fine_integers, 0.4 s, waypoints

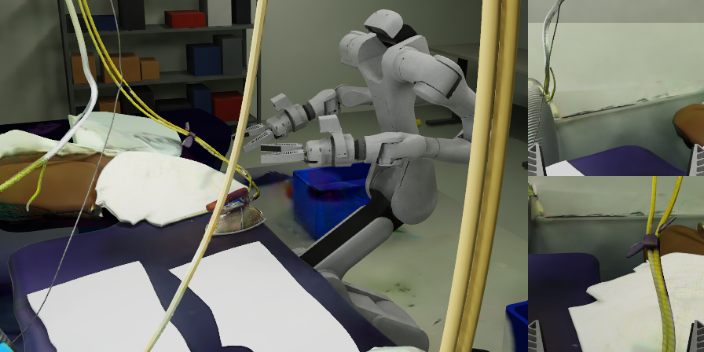R 362 -270 218, 94 -2 -34, -2 -100 1, 118. L 424 126 310, 94 -34 -4, -34 -94 -8, 119. Camera 977 1618 826, -33 -88 -34, -94 35 0
36159,-27020,21806,25496,-151,17980,11847,42376,12605,30956,20952,-4587,20397,11855

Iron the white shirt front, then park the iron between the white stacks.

36159,-27021,21806,25496,-151,17980,11838,40818,-2730,33257,16746,-14253,21500,11854
